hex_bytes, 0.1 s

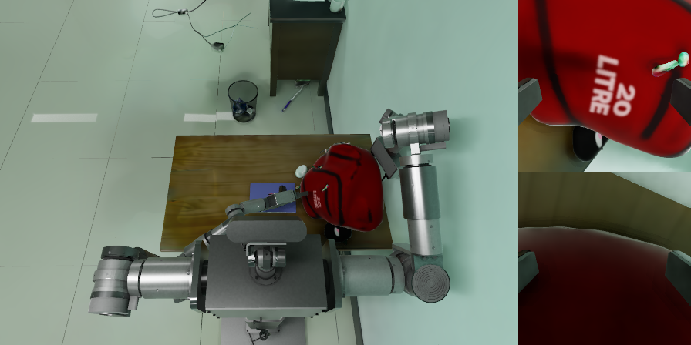R 495 1171 640, -1 100 -1, 35 0 -94, 79. L 161 1191 536, 87 35 35, 42 -89 -16, 80. Camera 1344, 0 88 48, 100 0 0

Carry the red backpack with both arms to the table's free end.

7F57D28927FA7CA8150047FB7FB87E800800800000
